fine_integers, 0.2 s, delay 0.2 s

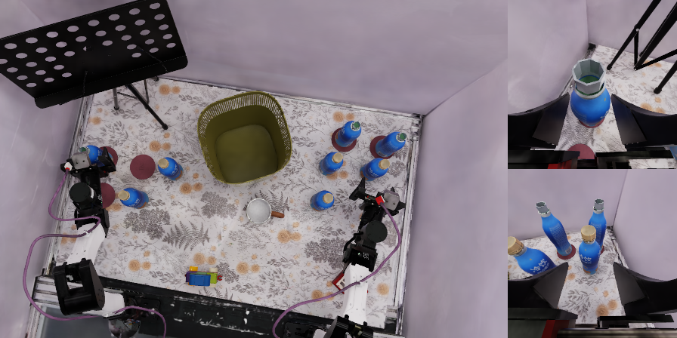R 497 -403 191, 97 -19 -17, -19 -98 0, 87. L 467 481 129, 92 35 -20, 35 -94 1, 76. Camera 300 -60 1547, 14 2 -99, 16 -99 0
49695,-40293,19107,23037,-2230,19310,8663,46708,48146,12863,-22398,-4148,-18234,7592

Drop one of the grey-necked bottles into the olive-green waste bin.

49698,-40293,19116,23033,-2230,19315,8663,46992,48293,13596,-22056,-4045,-18548,6176
